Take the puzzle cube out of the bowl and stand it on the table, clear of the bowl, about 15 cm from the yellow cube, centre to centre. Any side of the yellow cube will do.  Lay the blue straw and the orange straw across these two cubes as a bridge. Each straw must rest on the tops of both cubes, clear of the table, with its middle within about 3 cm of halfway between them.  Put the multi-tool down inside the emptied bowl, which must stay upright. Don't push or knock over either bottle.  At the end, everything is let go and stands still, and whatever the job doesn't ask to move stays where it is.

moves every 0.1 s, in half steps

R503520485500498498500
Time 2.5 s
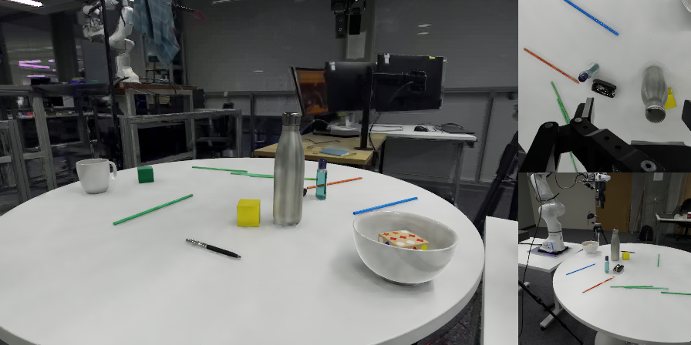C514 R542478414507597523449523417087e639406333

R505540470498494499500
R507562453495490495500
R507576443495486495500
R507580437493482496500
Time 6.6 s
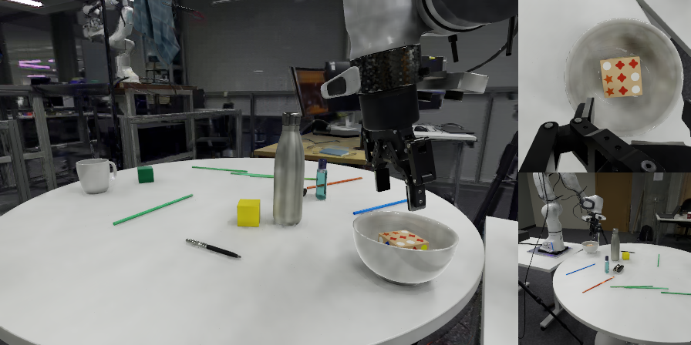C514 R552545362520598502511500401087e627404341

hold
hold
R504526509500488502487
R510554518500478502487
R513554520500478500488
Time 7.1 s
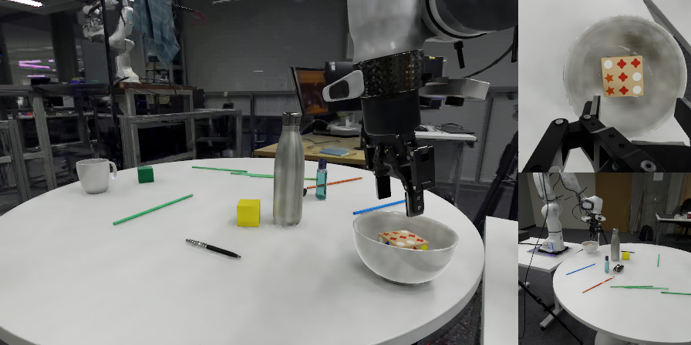C514 R552548362518598503516500401075e626404341

R517566521501484498500
R514566523501490496500
R512564524501492496500
R510560524501494496500
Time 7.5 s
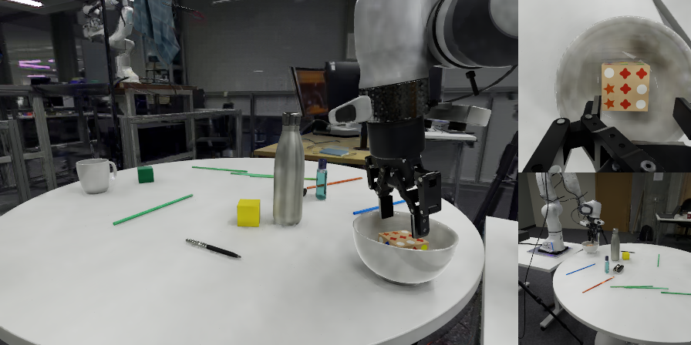C514 R554556362518598503521500402074e619404344

R508552523501496496500
R508544523
R507536521
R505528519
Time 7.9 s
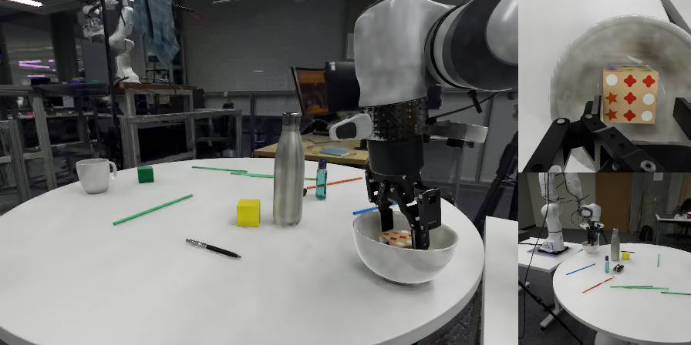C514 R555561363518598503522499403074e614405346

R507524519
R509522519
R510524518
R512524518
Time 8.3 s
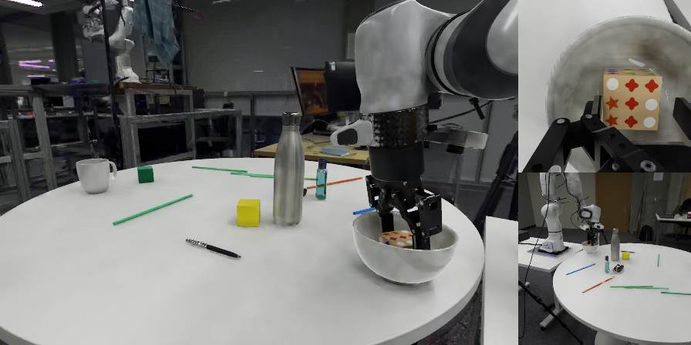C514 R556563363519598503523499403074e611405347

R510520516
R508516515
R504510516
R502508516
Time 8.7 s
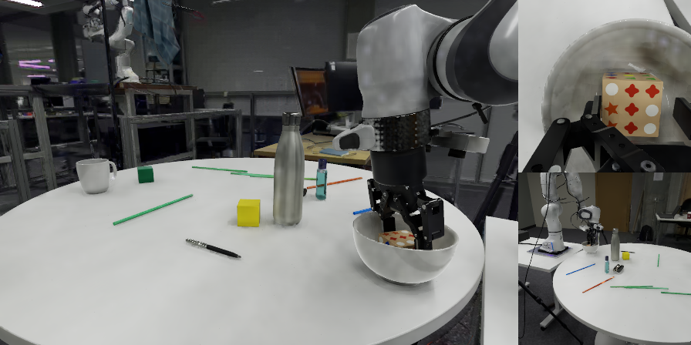C514 R557565363519598503524498403074e610406348

R502508516
R502508516
R501506514
R500506510
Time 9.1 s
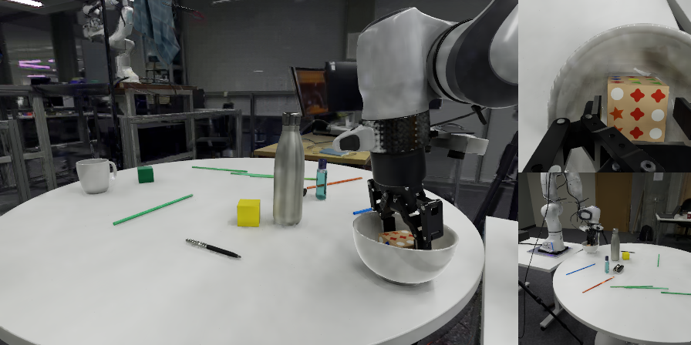C514 R557565364519598504523499403074e609406348

R497502505
R494500501
R494500499
R496498499
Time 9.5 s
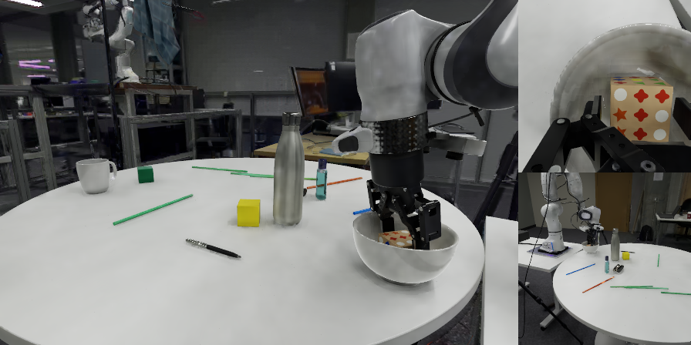C514 R557566365519598504523500403074e608406349

hold
hold
hold
hold
R501500498500498500460
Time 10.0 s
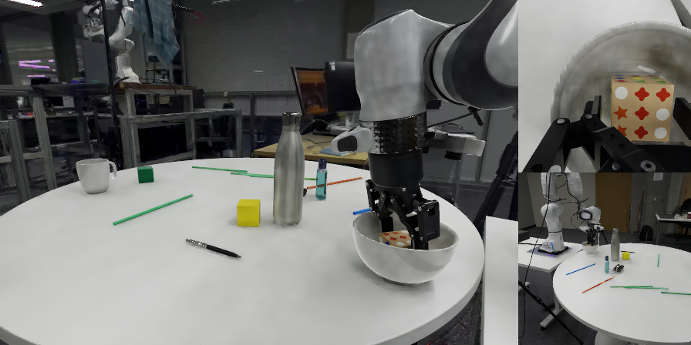C514 R557566365519598504523500403073e608406349

R501500498500498500460
R501500498500498500460
R501500498500498500460
R501500498500498500460
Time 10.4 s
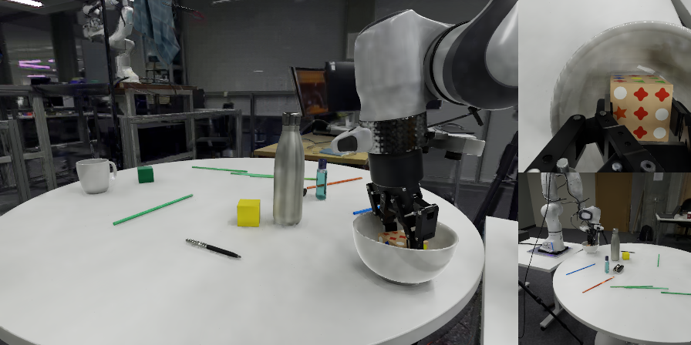C514 R557566365519598504523500403054e608406349

R501500498500498500460
R501500498500500500460
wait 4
R502474500
R502450500
R502404500
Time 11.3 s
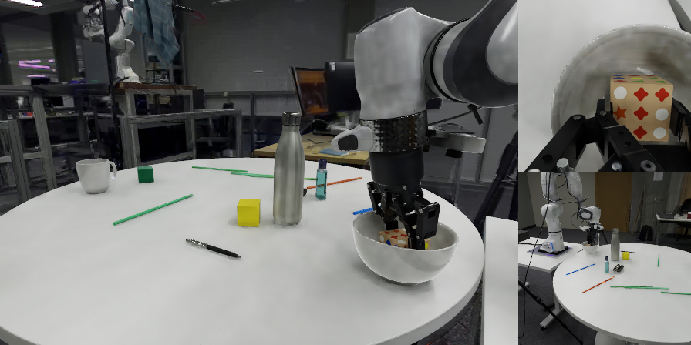C514 R557564365521598505523500403054e611406348

R498364499
R491352531499502504490
R488356562499504506490
R491386582498506507490
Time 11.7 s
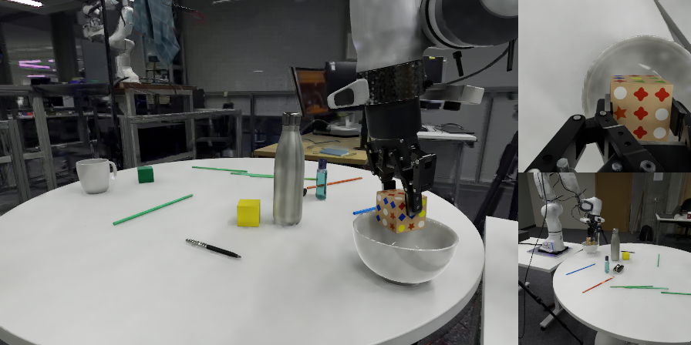C514 R556546370521598506522502402054e627404342

R492418595495506503490
R493440598496506501490
R495464575
R491470576
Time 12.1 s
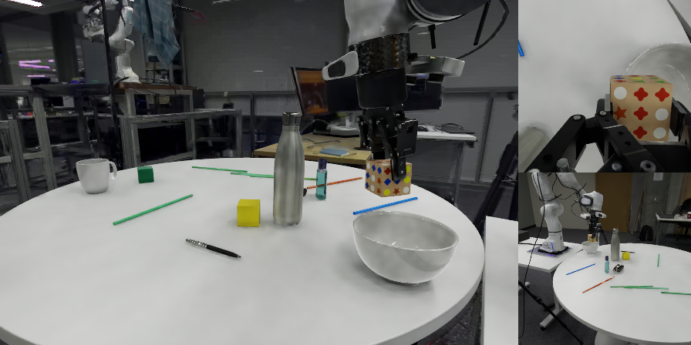C514 R555537382519598505518501402054e632404341

R488472581498500499490
R485470594498502499490
R488476579
R487478583
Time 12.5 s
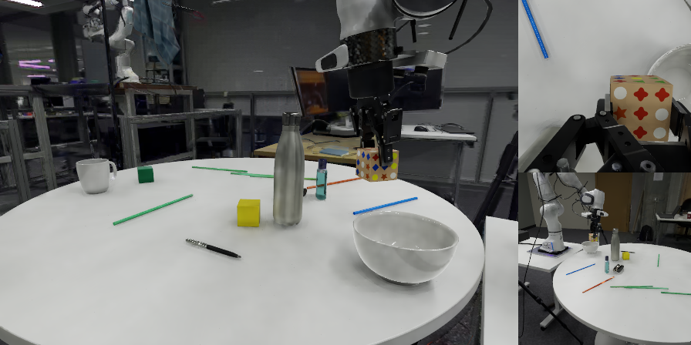C514 R553534391518598505516502401054e631404343

R484480588497500497490
R482478599497502497490
R487482581
R485484586
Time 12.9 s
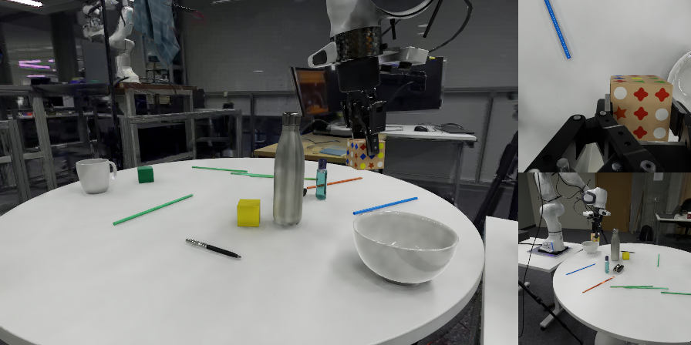C514 R551531403518598504514501401054e626404346

R482486589497502497490
R479484600
R483488582
R482490587497502497490
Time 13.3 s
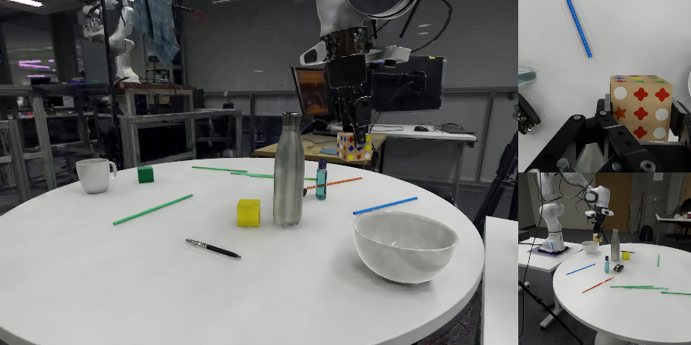C514 R549529412518598503513501401054e621404350

R479492591
R473492601497502497490
R479494583
R475498584497502497490
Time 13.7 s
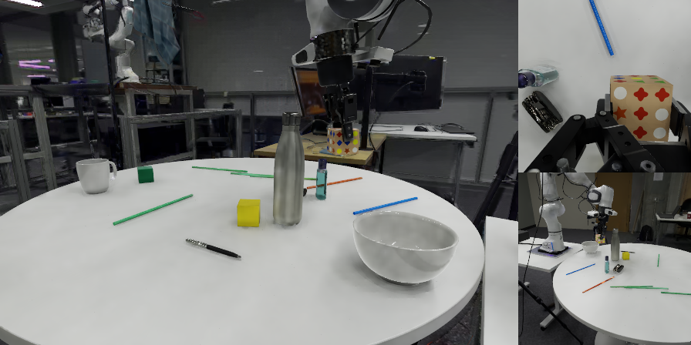C514 R545528424518598504511502401054e614406356

R469502586497504497490
R461502596497504497490
R469502577
R463508579496504499490
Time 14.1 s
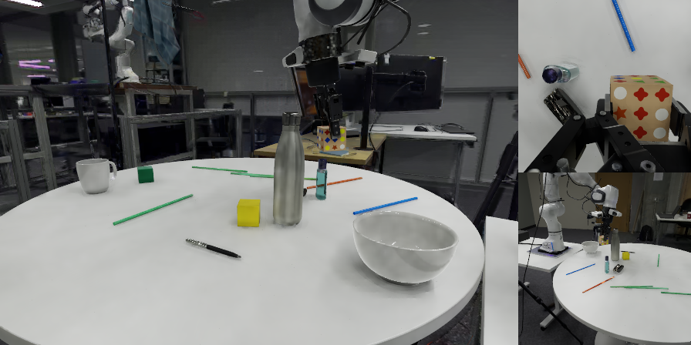C514 R541528435520598504509503400054e607408361

R455514579494506499490
R446516585494506499490
R457514568492504500490
R450524565492506502490
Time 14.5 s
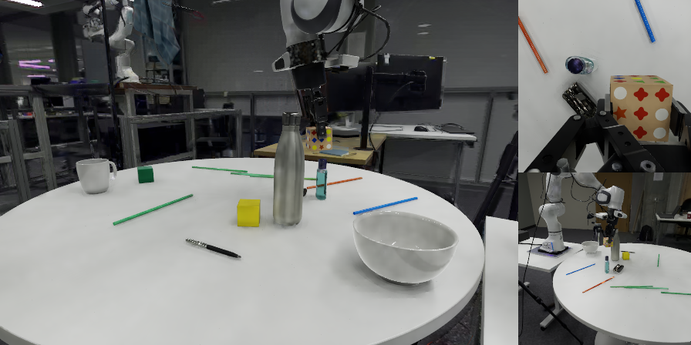C514 R535529444520598504506503400054e599412367

R441530563492506502490
R429534566494508501490
R445528552494506501490
R439538545494506501490
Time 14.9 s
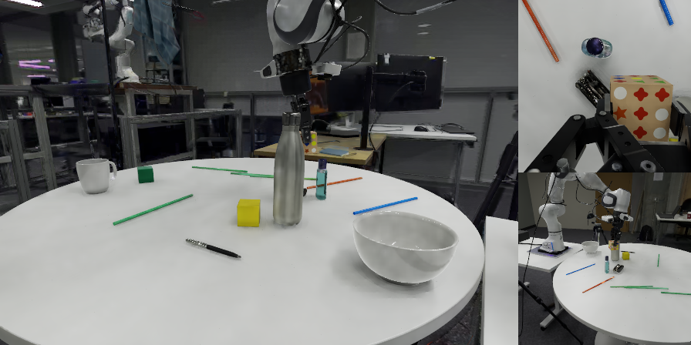C514 R528532451520598503504503400054e592417373

R433544539494508501490
R421550539494510501490
R435540530494508501490
R431548523494510501490
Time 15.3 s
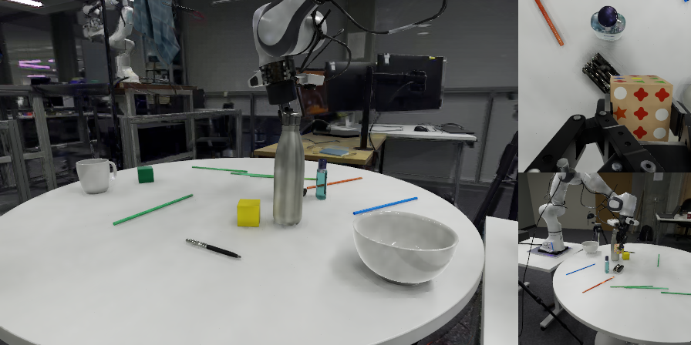C514 R519539456520598503502502400053e584424378

R430554517494510501490
R421560515494510501490
R437548511494508501490
R436554507496508501490
